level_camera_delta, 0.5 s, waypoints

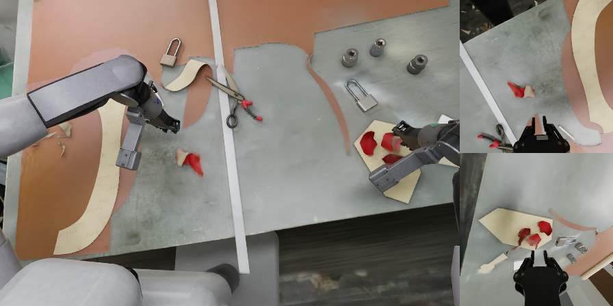R 324 765 252, 1 93 36, -62 -27 74, 24. L -267 768 305, 0 100 1, -96 0 28, 20. Camera 852, -12 95 29, 99 13 0

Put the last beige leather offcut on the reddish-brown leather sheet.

R500500500500500500499 L532527459500513500504
